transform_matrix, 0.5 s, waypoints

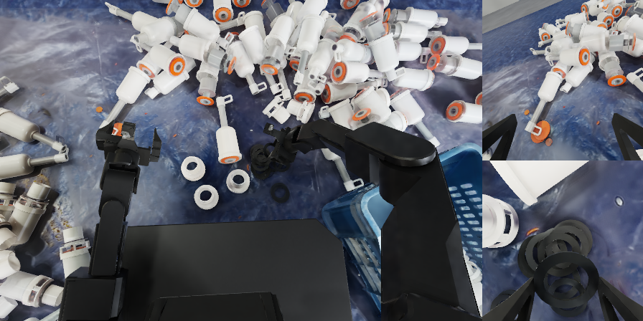R 429 -177 74, 4 44 -90, 90 -41 -16, 63. L 435 224 286, 92 0 -39, -12 -95 -29, 99. Camera 162 -11 955, 26 -6 -96, -4 -100 5
right matrix: 0.439 0.898 0.037 0.429 0.799 -0.409 0.440 -0.177 0.410 -0.164 -0.897 0.074; gripper: 0.063
left matrix: 0.373 -0.117 0.921 0.435 -0.309 -0.951 0.004 0.224 0.875 -0.286 -0.391 0.286; gripper: 0.099

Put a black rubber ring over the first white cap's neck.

right matrix: 0.296 0.943 0.154 0.383 0.819 -0.333 0.467 -0.002 0.491 -0.012 -0.871 0.122; gripper: 0.060
